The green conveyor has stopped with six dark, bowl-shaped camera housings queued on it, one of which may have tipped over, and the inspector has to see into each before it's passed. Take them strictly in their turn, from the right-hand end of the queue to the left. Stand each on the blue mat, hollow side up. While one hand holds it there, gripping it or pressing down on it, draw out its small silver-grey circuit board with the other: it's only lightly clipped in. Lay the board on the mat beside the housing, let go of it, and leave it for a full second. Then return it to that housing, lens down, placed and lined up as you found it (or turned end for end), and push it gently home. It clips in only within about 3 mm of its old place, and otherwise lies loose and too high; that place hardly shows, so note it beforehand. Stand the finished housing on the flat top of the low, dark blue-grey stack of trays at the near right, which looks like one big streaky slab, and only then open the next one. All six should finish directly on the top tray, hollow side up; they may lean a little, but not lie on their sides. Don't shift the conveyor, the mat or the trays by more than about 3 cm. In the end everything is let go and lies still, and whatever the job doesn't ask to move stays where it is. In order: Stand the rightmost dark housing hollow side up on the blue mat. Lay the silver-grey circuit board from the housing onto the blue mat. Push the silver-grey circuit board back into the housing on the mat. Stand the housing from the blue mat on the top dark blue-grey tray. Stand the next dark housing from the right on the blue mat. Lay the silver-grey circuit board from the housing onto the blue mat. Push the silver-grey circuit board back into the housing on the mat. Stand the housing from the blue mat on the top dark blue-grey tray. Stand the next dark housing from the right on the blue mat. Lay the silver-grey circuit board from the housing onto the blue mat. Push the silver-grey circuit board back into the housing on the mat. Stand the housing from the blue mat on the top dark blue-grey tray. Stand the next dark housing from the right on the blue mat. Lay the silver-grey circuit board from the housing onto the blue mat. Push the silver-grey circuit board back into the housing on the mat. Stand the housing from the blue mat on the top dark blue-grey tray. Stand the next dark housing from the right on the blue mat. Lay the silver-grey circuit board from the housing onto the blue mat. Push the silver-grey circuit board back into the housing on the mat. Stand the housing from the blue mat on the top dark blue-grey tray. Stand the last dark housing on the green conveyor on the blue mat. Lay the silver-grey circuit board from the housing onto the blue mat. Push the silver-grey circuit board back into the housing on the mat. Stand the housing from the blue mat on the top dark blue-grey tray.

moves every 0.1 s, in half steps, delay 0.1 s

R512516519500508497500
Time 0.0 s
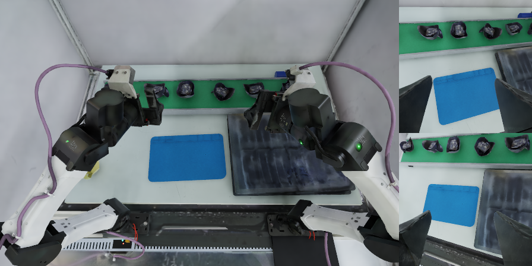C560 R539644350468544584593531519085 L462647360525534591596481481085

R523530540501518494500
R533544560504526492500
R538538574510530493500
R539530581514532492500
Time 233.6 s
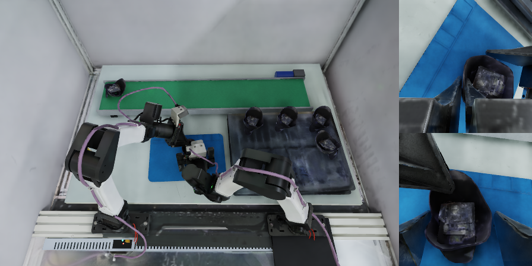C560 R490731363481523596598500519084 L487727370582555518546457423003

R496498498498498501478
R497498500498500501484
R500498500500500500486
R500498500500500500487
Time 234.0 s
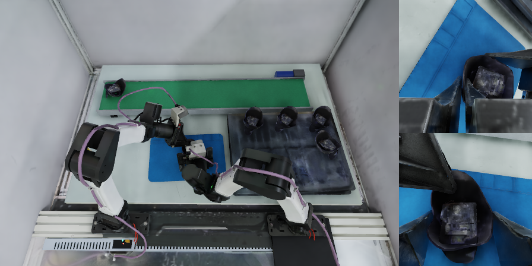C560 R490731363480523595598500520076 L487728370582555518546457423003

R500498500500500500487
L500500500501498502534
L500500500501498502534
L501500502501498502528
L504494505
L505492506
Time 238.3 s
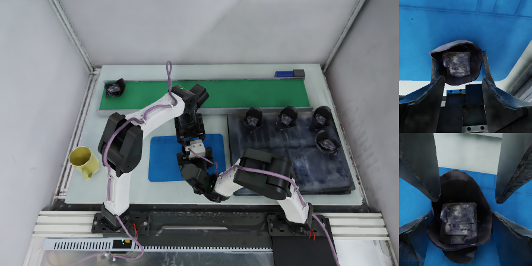C560 R489731363480523595598500520076 L491720363506600504599493516050

R502512499 L483512488493496510500
R502512499 L486510491494496509500
R502512499 L488508491496496508500
R502512499 L494504495
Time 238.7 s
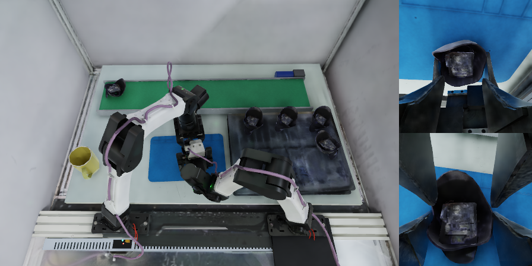C560 R489731363481524595598499520076 L490721363503600502598497517050

R502512499 L498500497
R502512499
R502512499
R502510499
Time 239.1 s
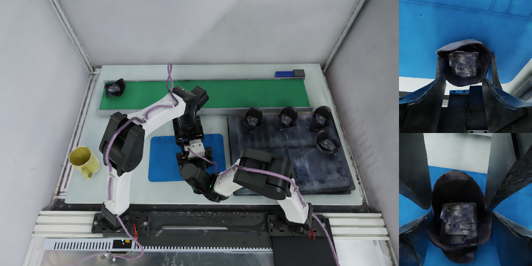C560 R489731364481524595598499520076 L489721362501600501598499519050

R503510498
R503510498
R503510498
R503510498
R502510496
R502510496
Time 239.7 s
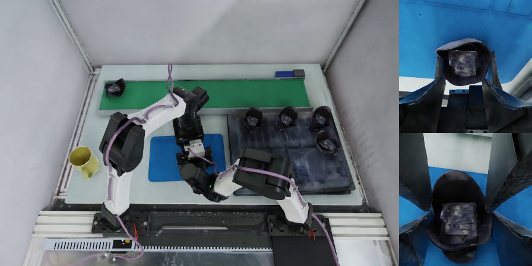C560 R489731364481523595598499519076 L489721362501600501598499518050

R502510496 L503508500504502495500
R502510496 L502514499507502492500
R502510496 L502520496507502490500
R502510496 L504514499510502487500
R502510496 L512500506514502485500
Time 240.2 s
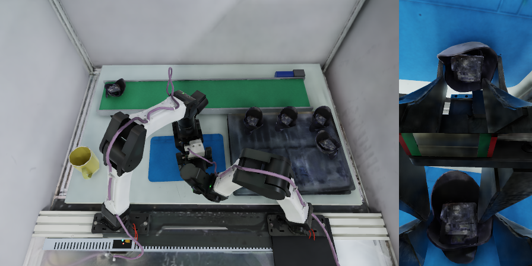C560 R489731364481523596598499519076 L488726360500600500598500519050

R502510496 L509494506510502487500
R502510496 L508496504508502491500
R503510498 L506496501505502494500
R503510498 L504492502505502494500
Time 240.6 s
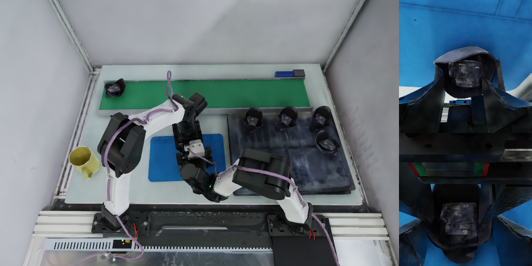C560 R489731364481523596598499519076 L489728360503600503598497519050

R502510496 L504490502504502495500
R502510496 L504490502504502495500
R503508498 L504490502504502495500
R503508498 L504490502504502495500
R503510498 L504490502504502495500
R503508498 L503490500504502495500
R503508498 L501490502
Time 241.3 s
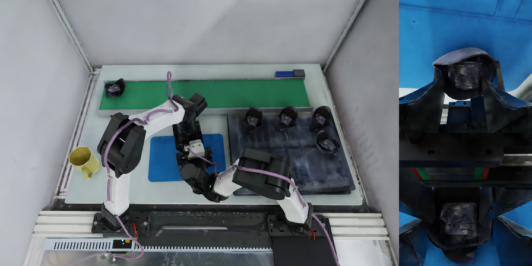C560 R489731364481523596598499519076 L489728361503600503598496519050

R503508498 L501492502
R505508496 L501496502
R503508498
R503508498
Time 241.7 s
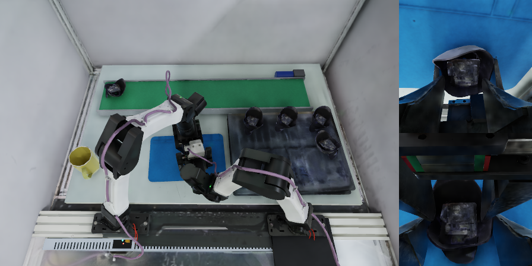C560 R489731364481523596598499519076 L489727361505600505598494518050

R503508498
R503506498 L502506499
R503506498 L503510500497500500500
R503506498 L504514499
R503506498 L503520498494500499500
R503506498 L503526498493500500500
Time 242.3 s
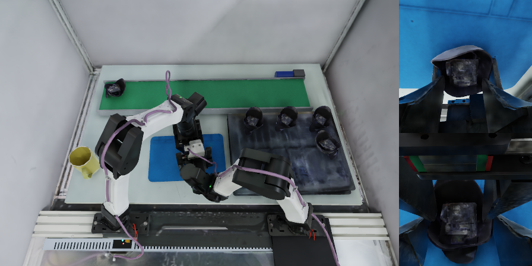C560 R489731364481523596598499519076 L490727361506600505598493517050

R503504498 L501532494490500503500
R503506498 L499530496491500504500
R503506498 L499530496491500504500
R503506498 L498524497494498505495
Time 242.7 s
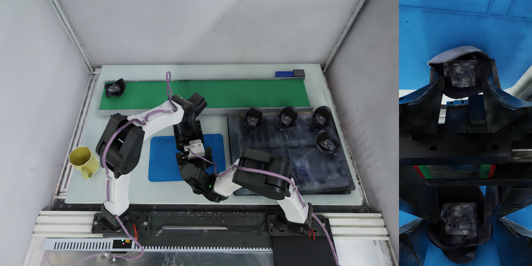C560 R489731364481523596598499519076 L490728361506600504598493517050

R503506498 L499520498495498504495
R503506498 L499520498495498504500
R503506498 L499520498495498504500
R503506498 L499518498495498504500
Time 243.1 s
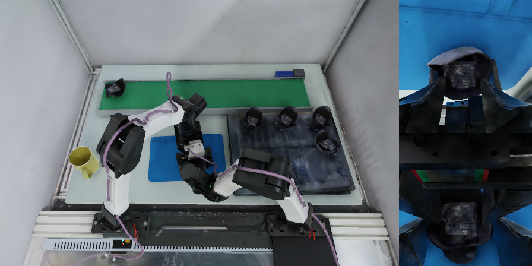C560 R489731364481523596598499519076 L490728360506600503598493517046

R503506498 L499518498
R503504498 L497516500
R503504498 L497514500
R503504498 L498496501500500500483
R503504498 L497486502503500500484
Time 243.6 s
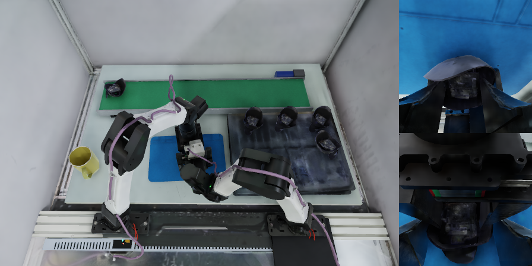C560 R489731364481523596598499519076 L490732360504600500598496518044

R503504498 L497486500502500499488
R503504498 L500486500503500498491
R503504498 L501486502503500498491
R503504498 L500500500500500500491
R503504498
R503506498
R503504498
R503504498 L498490501
R503504498 L497480502
R503506498 L495464506503500500490
R503506498 L494446509504500502490
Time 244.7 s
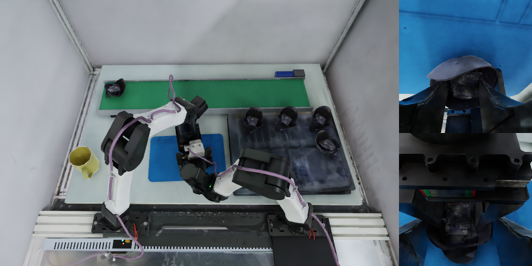C560 R489731364481523596598499519076 L489732360503600500598497517039

R503506498 L479418518511502504490
R503506498 L462396526516502508490
R503504498 L433414528518502511490
R503504498 L407440530519500516490
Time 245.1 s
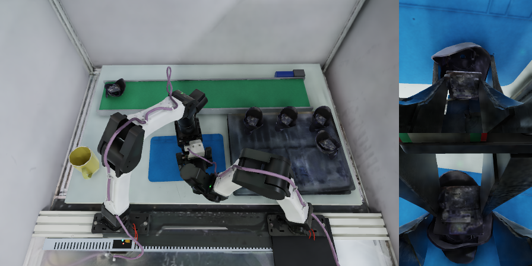C560 R489731364481523596598499519076 L489722362504600504598495517039

R503506498 L396470526514502519490
R503504498 L391500522514502522490
R503504498 L394518522514504522490
R503504498 L401524522514506519490
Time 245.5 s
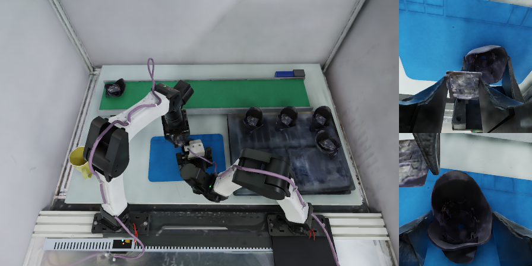C560 R489731364481523596598499519076 L476717366499599511598499519039

R503506498 L429536529519506516490
R503504498 L456546531522506513490
R503504498 L476554528521506512490
R503504498 L483550528520504510490
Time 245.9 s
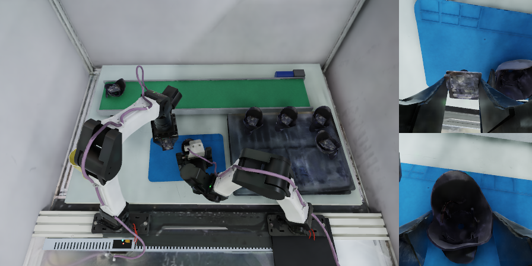C560 R489731364481523596598499519076 L465724365493599514598505518039

R503506498 L489532531519504508490
R503504498 L492528529515504506490
R502504499 L492524526512502506490
R503504498 L492526519510502507490
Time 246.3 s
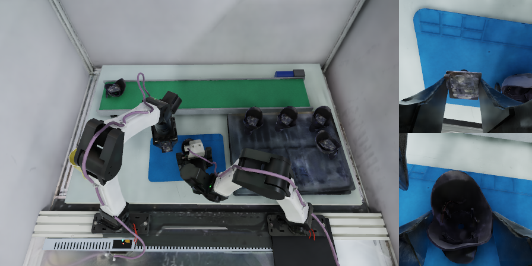C560 R489731364481523596598499519076 L465728368492598519598504518039

R503506498 L491528514508502507490
R502504499 L491530512506502508490
R503504498 L491530512506502508490
R503504498 L491532512506502508490
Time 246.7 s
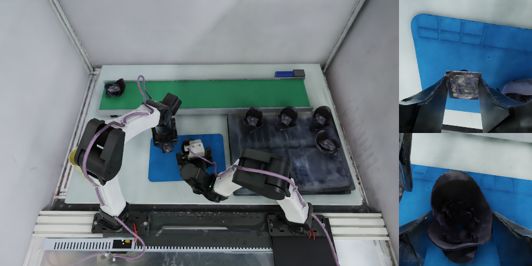C560 R489731364481523596598499519076 L464730368492597521598504518039

R503506498 L490528510504502509490
R503506498 L493524510503502508490
R502504499 L493520510502502509490
R502504499 L492520509502502509490
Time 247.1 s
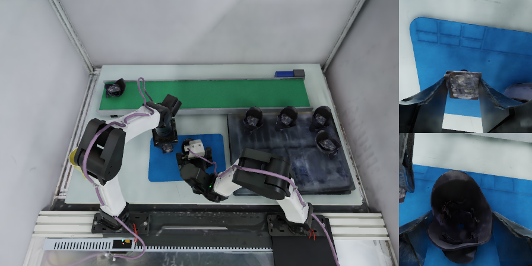C560 R489731364481523596598499519076 L464732368492597523598503518039

R502504499 L492518506502502509490
R503504498 L490516507502502509490
R502504499 L492516506500502507490
R503504498 L494512502
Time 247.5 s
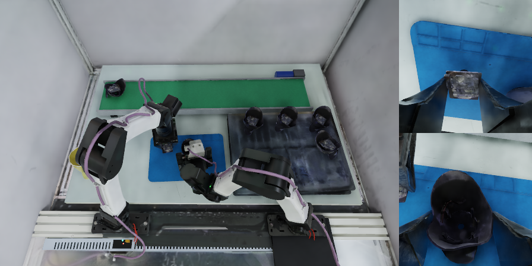C560 R489731364481523596598499519076 L464733369491597523598505518039

R503504498 L497506500
R503504498
R503506498
R502504499
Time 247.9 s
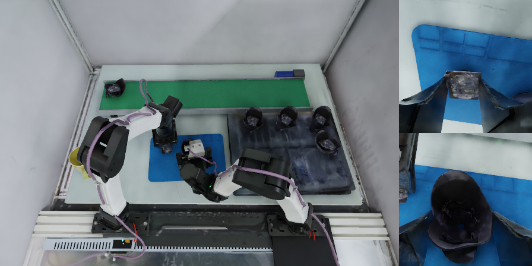C560 R489731364481523596598499519076 L463734369489597523598507517039

R502504499
R503506498
R503506498
R503504498 L502502499
R503504498 L502508499
R503506498 L502510499498500501490
R503504498 L503510500
R503504498 L502508503
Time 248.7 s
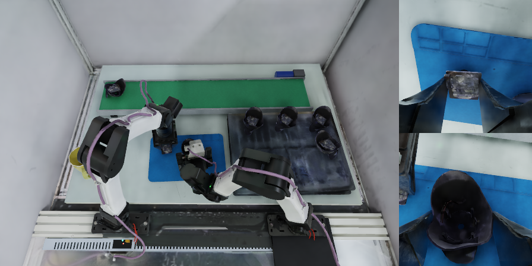C560 R489731364481523596598499519076 L463735369488597523598508517039

R503504498 L502508503
R503506498 L501506504
R503504498 L501504504
R503504498 L500504503500500500525
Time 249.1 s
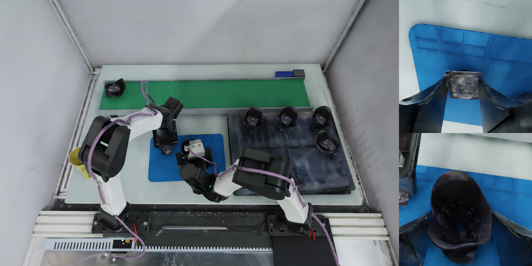C560 R489731364481523596598499519076 L463736369488597522598508517039

R503504498 L500504503498500501525
R503506498 L500502503500500500521
R502504499
R503504498
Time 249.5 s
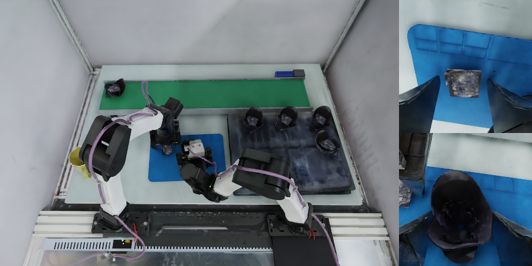C560 R489731364481523596598499519076 L463736369488597522598508516063

R502504499 L500496503
R503504498 L500498503
R503504498
R503506498
R503504498
R503504498
R502504499
R503504498
R502504499
R503504498
R502504499
R502504499
R502504499
R503504498
R503504498
R503506498 L500494500
R503504498 L502490499
R503504498 L502490499
R502504499 L500490500
R503504498 L500490500
R503504498 L500490500
R503504498 L500490500
R502504499 L500490500
R503504498 L500490500
R503504498 L500490500
R502504499 L501490502
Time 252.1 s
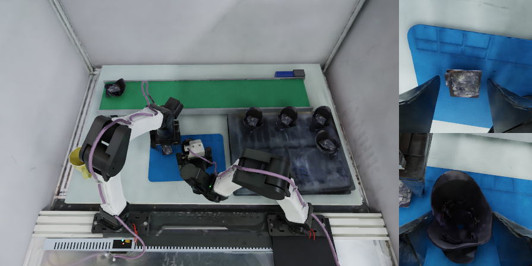C560 R489731364481523596598499519076 L463736369488597522598508516063

R503504498 L502494503
R503504498
R502504499
R502504499
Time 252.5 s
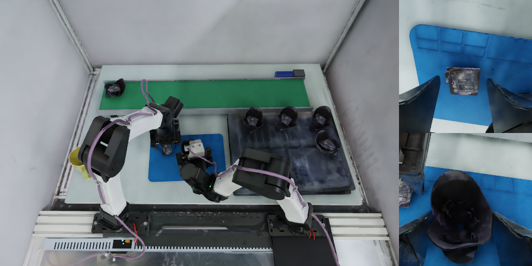C560 R489731364481523596598499519076 L463735369488597523598508516063

R502504499
R503504498
R502504499
R503504498
R502504499
R502504499
R503504498
R503504498
R503504498
R503504498
R503504498 L499502498500498500466
R503504498 L499502498500500500466
R502504499 L499502498500500500476
R503506498 L500502500500500500491
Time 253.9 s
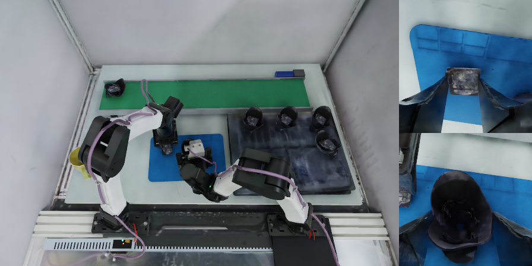C560 R489731364481523596598499519076 L463735369488597523598508516039

R502504499 L500502500499500498491
R502504499 L499502498499500498491
R502504499 L499474498
R503504498 L502448499496500495490
R503504498 L508410497491500492490
R503504498 L513378498488500487490
R503504498 L535390483484500485490
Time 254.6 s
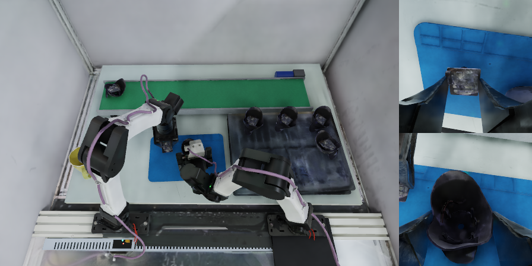C560 R489731364481523596598499519076 L464729371489597522598507516039

R502504499 L552418466479500486490
R503504498 L557454452476502488490
R503504498 L572482446474500489490
R503506498 L585502450474500489490
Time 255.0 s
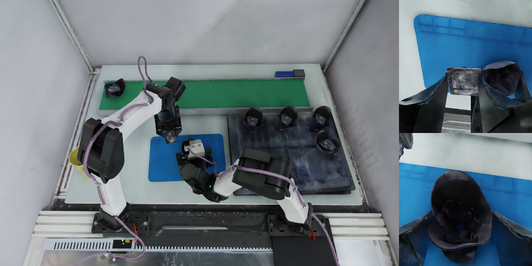C560 R489731364481523596598499519076 L472714370496598519599501515039

R502504499 L585512456476498491490
R502504499 L574528462477498490490
R502504499 L559536465480496490490
R503504498 L545540471482496489490
